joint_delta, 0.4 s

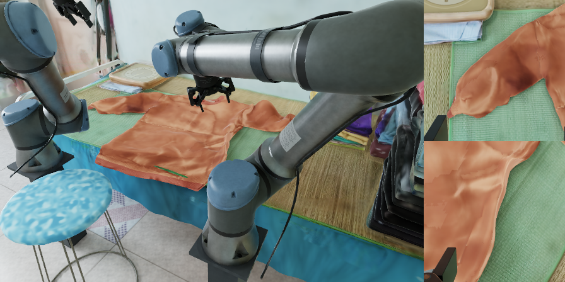R joints -19 -60 -131 -74 68 30, 315 -186 228, 39 -6 -92, 58 -76 29, 88. L joints -45 -53 -111 -84 69 41, 376 446 423, 49 -1 -87, -2 -100 0, 88. Camera -453 -572 638, 75 39 -54, 46 -89 0

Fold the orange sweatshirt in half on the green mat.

R770466408508425574500
